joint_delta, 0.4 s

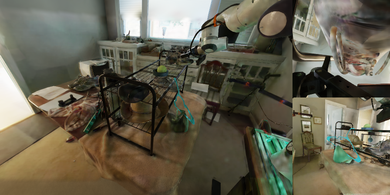R joints -6 35 -41 -92 119 145 -123, 687 -501 393, 90 -24 -37, 18 96 -20, 89. Camera 403 548 591, 43 -74 -52, -85 -52 2

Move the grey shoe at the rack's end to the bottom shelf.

R488525505527505500512500
